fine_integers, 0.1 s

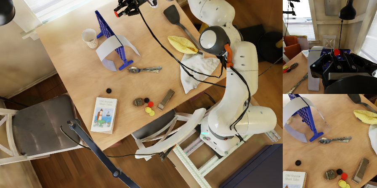R 758 71 282, 3 99 -12, 100 -3 0, 31. Camera 161 366 1236, 19 -13 -97, -60 -80 -1
75815,7102,28201,-13188,-12798,-11727,3057

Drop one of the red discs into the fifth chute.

76293,10787,28831,-13426,-12871,-11652,4
